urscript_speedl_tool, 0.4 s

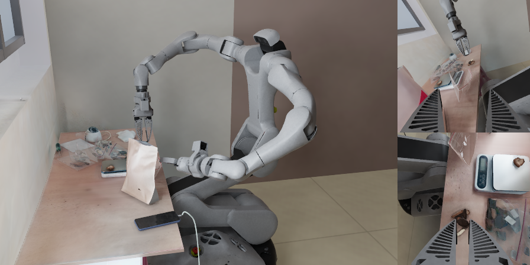R -273 750 1953, 4 97 -25, -97 -3 -26, 27. L -106 716 1580, -54 32 78, 81 46 37, 103. Base. Camera 834, 0 34 94, 100 0 0

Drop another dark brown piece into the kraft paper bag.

speedl(in_tool([0.115, 0.022, -0.023, -0.07, 0.24, 0.07]), a=5) # right
rq_move(208) # right
speedl(in_tool([0.000, 0.000, 0.000, 0.00, 0.00, 0.00]), a=5) # left
rq_move(34) # left
set_base([0.000, 0.000, 0.000])
